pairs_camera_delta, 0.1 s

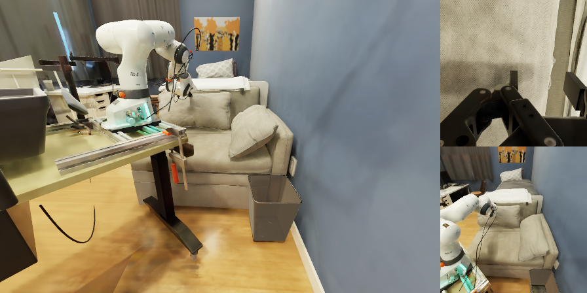R -269 -502 1641, 0 9 100, 2 -100 9, 53. Camera 991, 0 -92 -40

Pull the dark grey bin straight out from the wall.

position x=+5 y=-2 z=-17 rotation rx=-0.4 ry=+1.3 rz=-0.4 grip=-1
